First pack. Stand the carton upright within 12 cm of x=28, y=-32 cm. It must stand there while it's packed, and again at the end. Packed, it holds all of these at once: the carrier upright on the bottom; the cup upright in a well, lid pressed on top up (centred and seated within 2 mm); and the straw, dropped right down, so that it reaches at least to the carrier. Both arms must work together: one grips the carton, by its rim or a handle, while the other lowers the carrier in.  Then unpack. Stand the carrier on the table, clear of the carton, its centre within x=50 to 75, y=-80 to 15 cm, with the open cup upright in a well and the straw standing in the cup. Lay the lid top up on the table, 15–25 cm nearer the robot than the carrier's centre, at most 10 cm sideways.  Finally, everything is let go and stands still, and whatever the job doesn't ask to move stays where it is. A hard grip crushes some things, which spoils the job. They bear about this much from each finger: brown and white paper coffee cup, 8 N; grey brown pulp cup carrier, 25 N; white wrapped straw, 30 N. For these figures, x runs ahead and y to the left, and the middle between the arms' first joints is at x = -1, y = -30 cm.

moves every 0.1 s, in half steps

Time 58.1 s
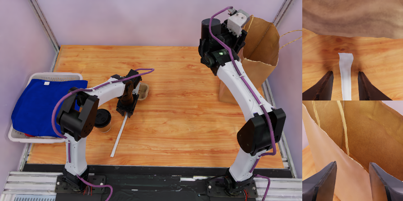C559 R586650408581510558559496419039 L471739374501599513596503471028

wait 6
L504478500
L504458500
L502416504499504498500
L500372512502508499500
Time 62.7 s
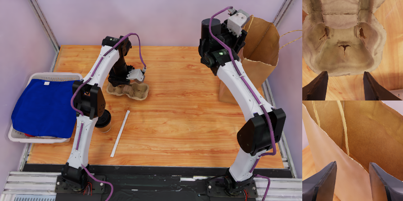C559 R586650408581510558559496419039 L460720407505600497474498404039

L501484502
L501488502
L503490501
L503490501
L501490502
L501490502
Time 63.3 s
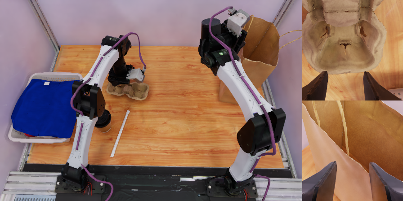C559 R586650408581510558559496419039 L460719407505600497473499404039

L501492502
L501494502
hold
hold
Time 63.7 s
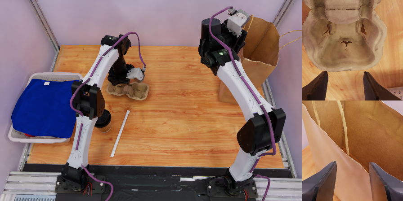C559 R586650408581510558559496419039 L460718407505600498473500404039

hold
hold
hold
L501504497
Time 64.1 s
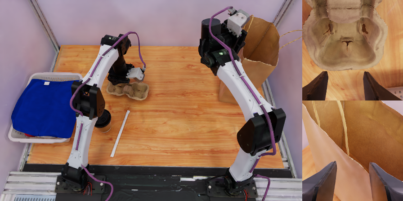C559 R586650408581510558559496419039 L460718408505600499473500404039

L501504497
L501504497
R517506514 L500530500
R530510525 L499552503496498502500
R534512529 L498560505
R541514533 L502556512
